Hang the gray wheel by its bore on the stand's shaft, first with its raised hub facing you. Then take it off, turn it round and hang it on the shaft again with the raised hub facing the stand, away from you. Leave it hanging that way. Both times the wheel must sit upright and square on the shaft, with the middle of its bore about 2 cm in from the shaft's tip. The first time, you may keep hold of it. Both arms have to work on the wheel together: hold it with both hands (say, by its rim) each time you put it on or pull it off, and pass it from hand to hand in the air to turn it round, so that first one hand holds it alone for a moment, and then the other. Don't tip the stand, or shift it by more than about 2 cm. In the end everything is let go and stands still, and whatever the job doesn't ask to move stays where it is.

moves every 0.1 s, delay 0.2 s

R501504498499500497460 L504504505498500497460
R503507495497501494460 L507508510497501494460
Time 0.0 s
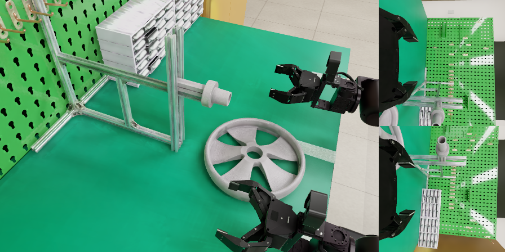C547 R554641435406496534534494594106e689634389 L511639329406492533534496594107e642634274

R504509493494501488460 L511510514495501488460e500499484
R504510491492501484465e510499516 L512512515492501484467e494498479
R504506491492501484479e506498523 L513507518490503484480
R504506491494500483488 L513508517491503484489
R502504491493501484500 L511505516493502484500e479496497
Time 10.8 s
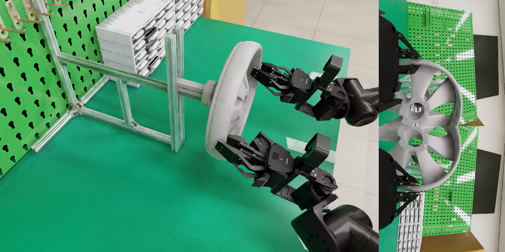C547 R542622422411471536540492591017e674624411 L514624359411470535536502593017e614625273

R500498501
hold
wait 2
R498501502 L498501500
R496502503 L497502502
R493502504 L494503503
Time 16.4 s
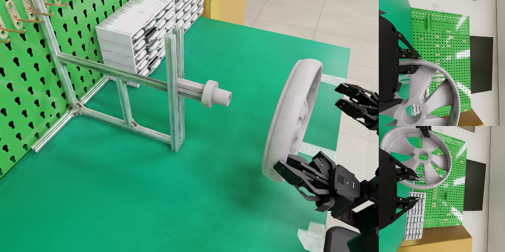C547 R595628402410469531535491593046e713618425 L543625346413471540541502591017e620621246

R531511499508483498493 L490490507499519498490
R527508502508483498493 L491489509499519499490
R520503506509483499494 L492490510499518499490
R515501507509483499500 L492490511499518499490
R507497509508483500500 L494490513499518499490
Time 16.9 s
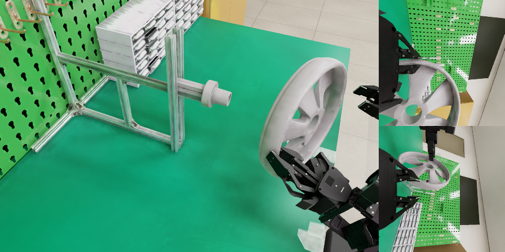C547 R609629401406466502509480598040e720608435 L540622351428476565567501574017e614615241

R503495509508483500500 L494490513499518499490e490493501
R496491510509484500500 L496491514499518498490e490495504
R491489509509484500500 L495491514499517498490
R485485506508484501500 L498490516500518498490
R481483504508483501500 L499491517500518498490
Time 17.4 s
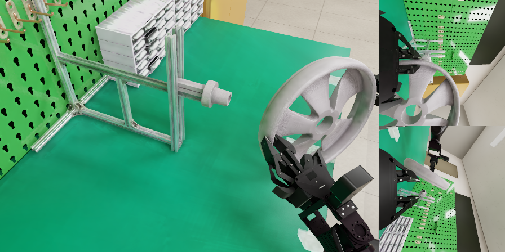C547 R610624404412468465476465591039e716599443 L540619359457481588590499544017e608610241

R475480501508484501500 L501493518499517498490
R471479499508484501500 L501493518499517498490
R480486497505490501500 L500493512500511499490
R479486497504492501500 L500493511500509499490
R475487494505488499500 L505495514499512498490
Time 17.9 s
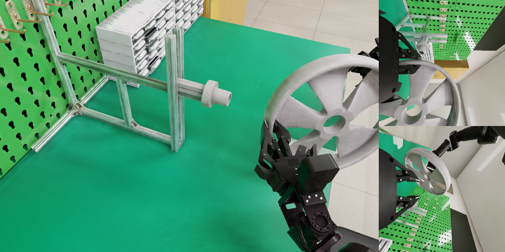C547 R601615405425472440455455577039e707596447 L541617366482483597598497518017e602608246

R474484495505490500500 L504494513500511499490
R473483494505490501500 L504494512500511499490
R472483493505488500500 L505496513499512498490
R469481493505489500500 L505494514499512498490
R469481493505490500500 L506493514500512498490
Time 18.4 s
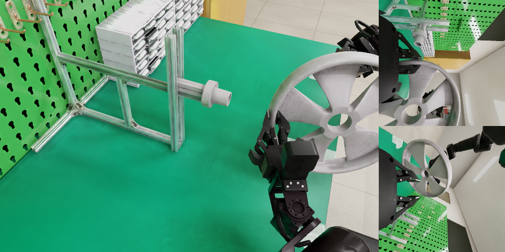C547 R590608403438477425442448563039e696596447 L545616372502485599600495497017e598607253

R469481492505489500500e463504491 L508494514500512498490
R470482492504489501500e462503489 L508495513500511498490
R479485495502494501500 L503496508500507499490
R482490495502495500500 L502496506500505499490
R484494495502495499500 L504497506500505498490
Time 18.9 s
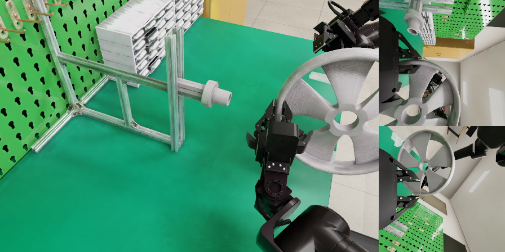C547 R575597400454483413433442546039e678596444 L549614379523486596597492476017e593606262

R484493494502495499500 L505497506500505498490
R487494495501496499500 L503497505500504499490
R489495496501497499500 L502497504500504499490
R491497496 L501497504500503499490
R492497498501498499500 L501498503500502499490
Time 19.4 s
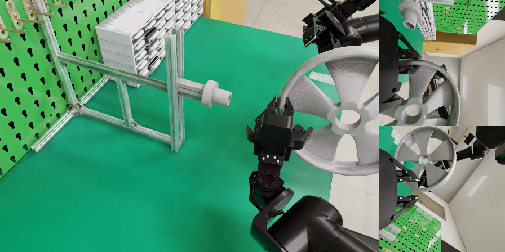C547 R569593398461487409429441539039e669595441 L552614381530487594594491468017e592605266

R493499497 L501498502500502499490
R493498497500498499500 L502498502500503499490
R493498497500497499500 L501497503
R495499498 L500497502
R497501498 L500498501
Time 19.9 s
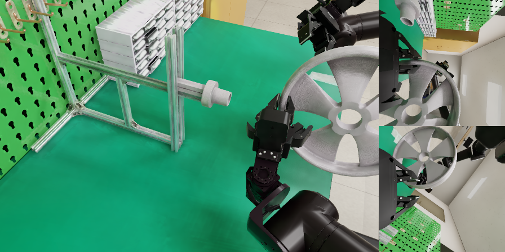C547 R566591398464488408428440536039e665594440 L552614382534487593593490465017e591604268

R499503498
R499503498
R500503498
R500503498
R500502499
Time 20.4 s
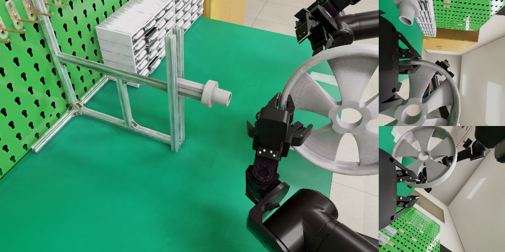C547 R566591398464488407428440535039e663594439 L553614382534487593593490465017e591604269

R500502499
R500502499
hold
hold
hold
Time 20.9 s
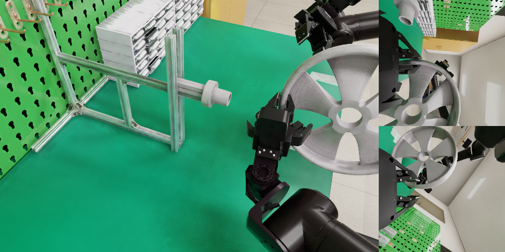C547 R565591397465488407427441535039e663594438 L552613382534486593593490465017e591604269

hold
R497500487498503503500
R495501476497505505500
R498502471497503504500
R500502483498502502500
R499499487
R497498488
R496498487
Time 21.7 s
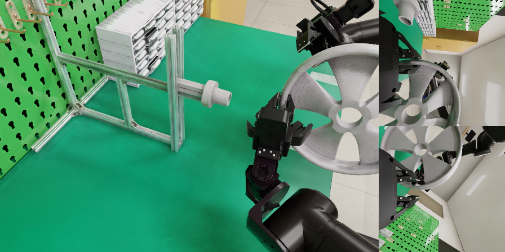C547 R563591389459482410433439542039e664596437 L552613382534486593593490465017e591604269

R496497488
R498498492
R498498493
R497498493
R497497491
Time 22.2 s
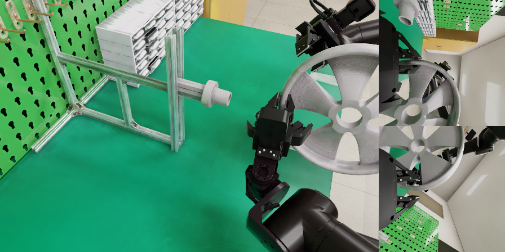C547 R561591385459482411433439543039e663596436 L552613382534486593593490465017e591604269

R498497491
R499498494
R500499497500499500461
R500499498500499500461
R499499499500500500473
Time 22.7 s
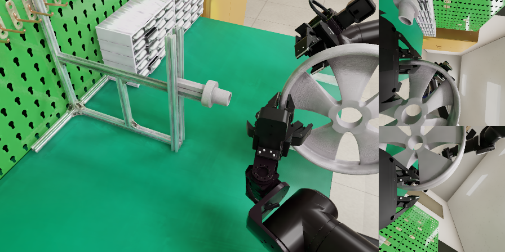C547 R561590382459482410433439542028e662596436 L552613382534486593593490465017e591604269

R499500499500500500485
R499500499500500500485
R500500499500500500485
L500500500500501500530
L500500500500501500530
L500501500500500500526
R500496501 L499504499499499500509
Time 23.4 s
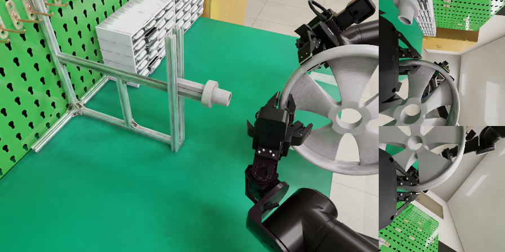C547 R560591381460483410432439542016e662596436 L553612383535486593593490463038e591604269

R500496501 L499504499
R500497501 L500503499
R500497501 L500502499
R500498501
L495503486
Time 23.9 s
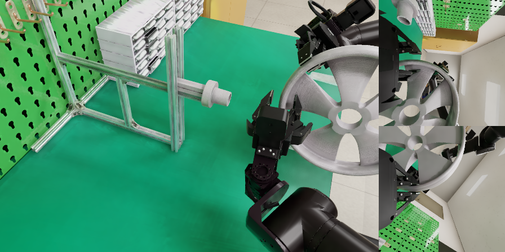C547 R560591381460483410432439542016e662596436 L552613383534486593593490464046e591604268

L490505472
L485505464
L485505465
L485505466
L490503478
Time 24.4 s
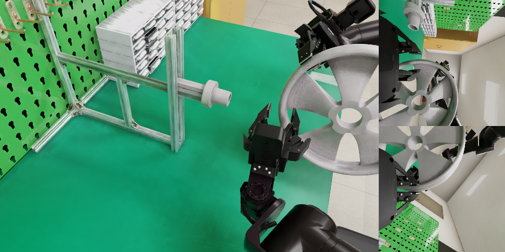C547 R560590381460482410433439542016e662596436 L548615370535487593593490464046e591604263

R497502504500503500490 L491502477500496500500
R495504509500507499490 L491502471500494501500
R496505509500507498490 L490504469499493501500
R495509514499510497490 L493502470498490502500
R492512519498515496490 L494501467497486503500
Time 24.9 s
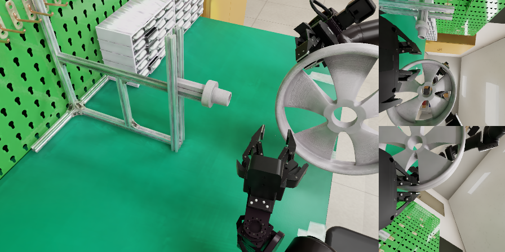C547 R559591384453482413435440547016e664596438 L543617356528488595595491470046e594602253

R495511515499511496490 L497501474498490502500
R497511515499512496490 L500502475498489502492
R494511518498516496490 L498500472497485503492
R495514522498518495490 L500501466496483504494
R496514520498518495490 L503501470496483504500e523483462
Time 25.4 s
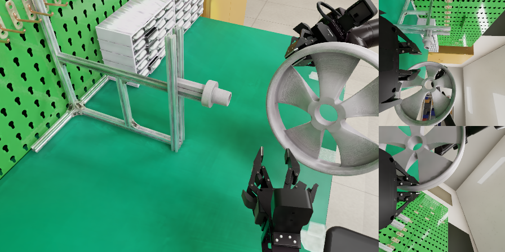C547 R555594392434483427445445563016e671596442 L540617344508492599599494491042e600599238

R497513518499518495490 L505501474496483503500e522481466
R498513517499518495490 L505500476496483503500
R499512515498518496490 L507500480496483503500
R499511513498518496490 L508499484496484503500
R500511511498518496490 L509499489496484503500
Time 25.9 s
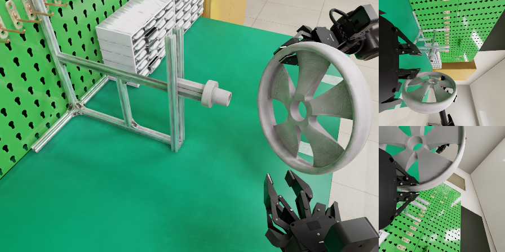C547 R551600404412487454466451580016e682594446 L539617330475499597597502525039e609588221

R500510511498518496490e510505499 L508499493497483503500
R500510509498517495490 L509500499497484503500
R500509507498517496490 L509500503497484503500
R500507505498517496490 L507498508497484503500
R500507503498518496490 L506498513497484503500
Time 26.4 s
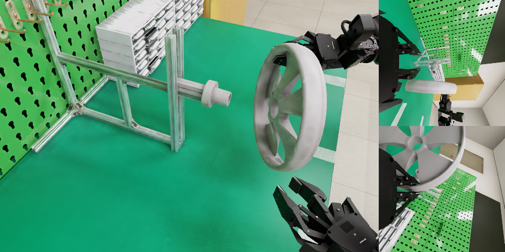C547 R550606413401494491495456590016e686596446 L541616326443502582582512556039e612581215

R499505501498518497490 L504497521497484503500
R498505499498517497490 L501495527497483504500
R498504498498515497490 L499493531498484504500
R498502497499512498490 L498493531499487503500
R498500497499509499490 L498493526500491503500
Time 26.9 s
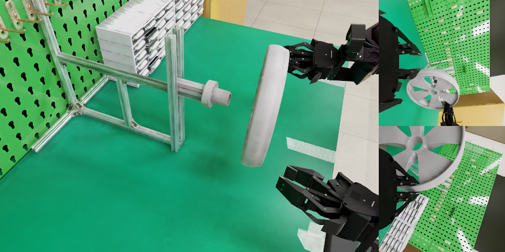C547 R550611417403503525522459589016e681600443 L541617334420504560559522578039e611590220

R498499497499504500490e494509491 L498494521500493502500
R499497497e499506495 L498497518500494501500
R500498499 L498496515500495502500
R500498499 L498497512500496501500
R500498499 L498498510500497501500
